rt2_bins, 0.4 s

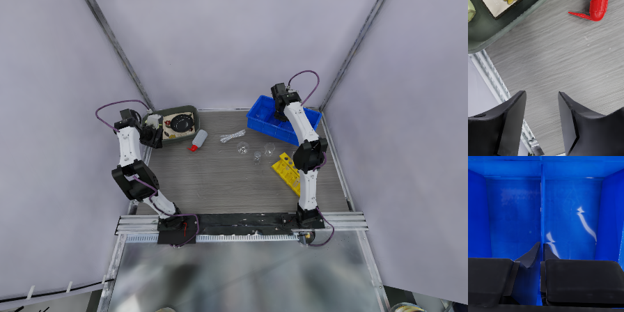R 495 -244 198, 50 -34 -80, -50 -86 6, 2. L 363 418 188, 46 -19 -87, -39 -92 -1, 40. Camera -165 6 966, 50 2 -87, -1 -100 -3

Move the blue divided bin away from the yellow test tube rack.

0 124 165 125 128 127 145 255 128 128 128 128 128 128 137
